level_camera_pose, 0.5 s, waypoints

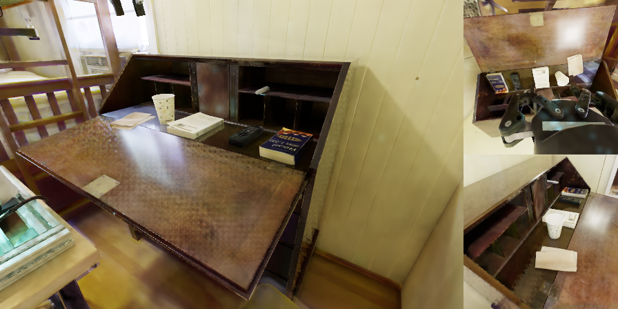R -258 -57 660, 8 98 20, -80 -6 60, 88. Camera 307, 0 46 89, 100 0 0
R435486415508598520420494560088

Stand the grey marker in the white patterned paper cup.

R448491418515594530419495559044
